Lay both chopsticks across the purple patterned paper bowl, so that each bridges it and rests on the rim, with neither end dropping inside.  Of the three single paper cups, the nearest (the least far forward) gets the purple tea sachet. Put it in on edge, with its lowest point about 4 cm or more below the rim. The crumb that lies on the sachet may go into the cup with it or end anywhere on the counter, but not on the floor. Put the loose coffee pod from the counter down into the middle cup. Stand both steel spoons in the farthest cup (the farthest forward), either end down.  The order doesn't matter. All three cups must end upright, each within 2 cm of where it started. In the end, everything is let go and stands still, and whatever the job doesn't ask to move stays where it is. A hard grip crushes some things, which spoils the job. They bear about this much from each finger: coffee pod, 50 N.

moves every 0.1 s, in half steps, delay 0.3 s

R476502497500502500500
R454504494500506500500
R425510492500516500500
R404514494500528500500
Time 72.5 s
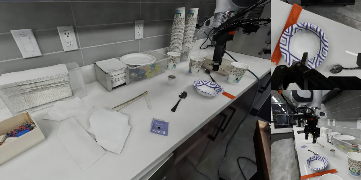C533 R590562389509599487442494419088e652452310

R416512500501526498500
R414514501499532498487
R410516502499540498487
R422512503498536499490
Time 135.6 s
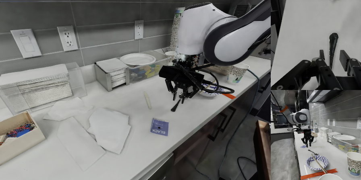C533 R546589367506600506418501557034e629456317

R493502510
R493500508
R494498506
R497498503
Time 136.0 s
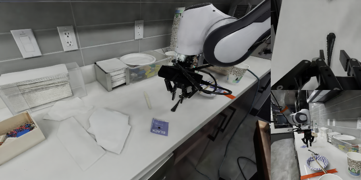C533 R546589368505600507419500558034e628456317

hold
hold
hold
hold
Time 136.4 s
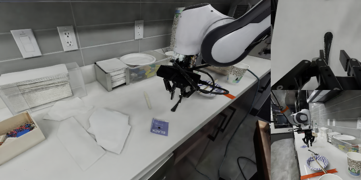C533 R545589369505600507419500558034e627456317

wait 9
R502504499508500494500
R502510499516500488500
R501520496524502482500
R497528495529502480500
R495532494529502480500
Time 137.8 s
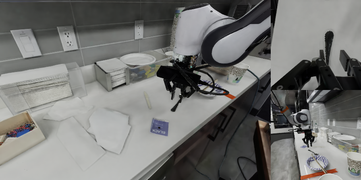C533 R546590369508599510418500558034e626456317

R492532498527502479500
R492528500524502482500
R489526501522502484500
R489526501516502490500
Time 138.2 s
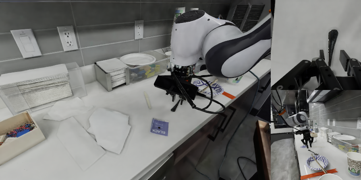C533 R547592368518595525419500558034e623457316

R490528499508502494500
R492528500
R494526500
R492526500
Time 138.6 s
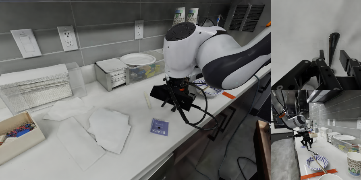C533 R546595369524591534419500559034e618459315

R492526500
R490524499
R488520498
R489518497
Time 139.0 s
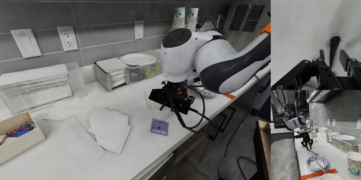C533 R547598369526590534420501560034e615460315

R489514497
R489514497
R489512497
R489514497
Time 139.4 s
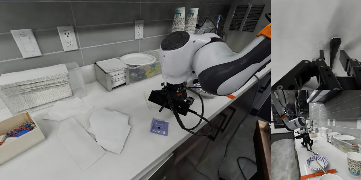C533 R547599369527590534420501560034e614461316

R490512497499498502466
R494510498499498502466
R496506499500498500469
R500502500500500500480
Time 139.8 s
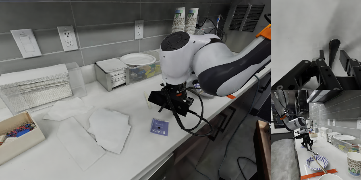C533 R546599369526590534420500560031e613461316

R502502501500500500483
R502502501500500500483
R502502501500500500483
hold
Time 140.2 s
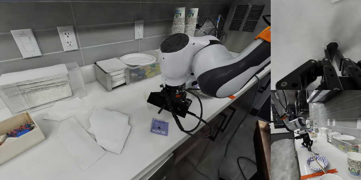C533 R545600369525590535419500559017e613462316

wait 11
R505484506
R505466512
R508440536496504507490
R512414556492506514490
R517392581486510525490
R524380593481512534490
R527382592477514541490
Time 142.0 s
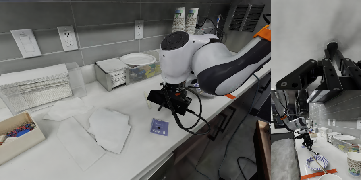C533 R545597373524591534421498561017e616460317

R529390582476514545490
R529402569475514547490
R526410560475512549490
R523418555475512549490
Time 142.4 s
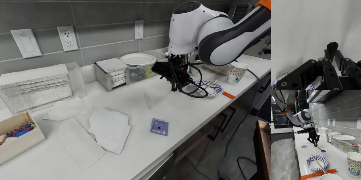C533 R548581391510596526429489569017e627457319

R519420554475512549490
R517422553477512549490
R513422554479512550490
R508420557479512550490
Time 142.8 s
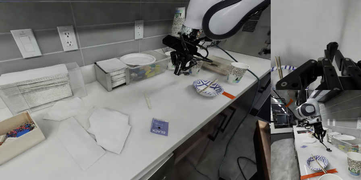C533 R552570404489598515440481578017e636455320

R505420558479512550490
R505420560479512550490
R503418557479512550490
R503418559479512550490
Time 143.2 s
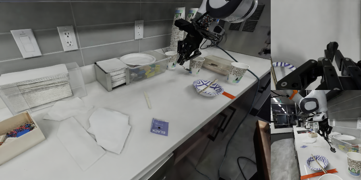C533 R556561415467594508454476586017e641454321

R500420563479510550490
R498424568479510550490
R496428576481510551490
R492428583481510549490
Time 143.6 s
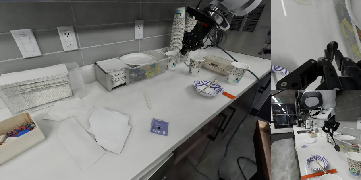C533 R560552425446584504470477592017e643454323

R490426589483512549490
R487426592486510548490
R485426592488510547490
R482436574491506537490
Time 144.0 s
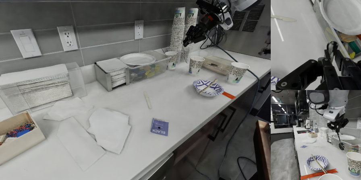C533 R563543437429570502485482597017e639456327

R482438574493506536490
R481434576493506538490
R482434572493504536490
R486434579494504534490
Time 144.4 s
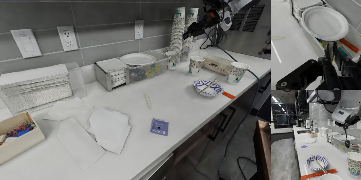C533 R565537449417556504497489599017e633460334

R487434586494506534490
R484438574495504530490
R482446574494502527490
R481450569494502525490
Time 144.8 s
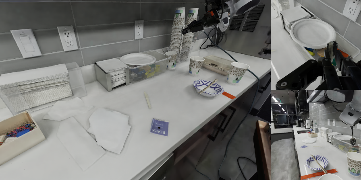C533 R566532460410544507504493600017e629464342

R480452565495502524490
R479454550498500520490
R478460539499496516490
R476464532500496515490
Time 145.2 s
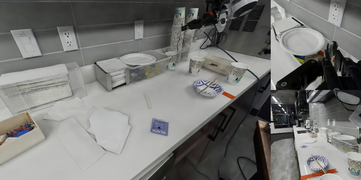C533 R568531471407535510510498600017e627469349

R477464527502496513490
R477466522502496513490
R477464520502494513490
R478462518502494513490
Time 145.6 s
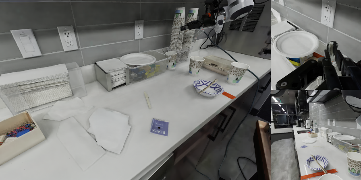C533 R568532476406533511511500599017e626473355

R478462518503494511490
R478462516503494511490
R476458510503494511490
R474454505503494511490
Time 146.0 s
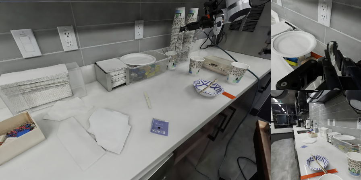C533 R569534479406531511511501599017e626476357

R473452500503494511490
R473450500503494511490
R475450499503496509490
R475452499503496509490
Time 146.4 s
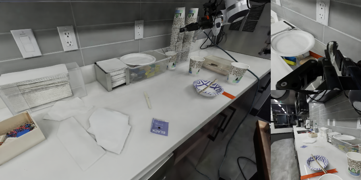C533 R569535480406531510511501599017e626477359

R480460498504496507490
R486474498503496505490
R492488498
R498496499
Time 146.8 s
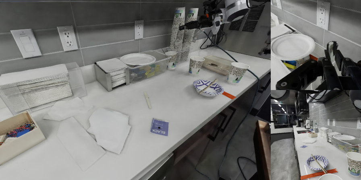C533 R567530481404528509510500600017e625477359

R500502500
hold
hold
hold
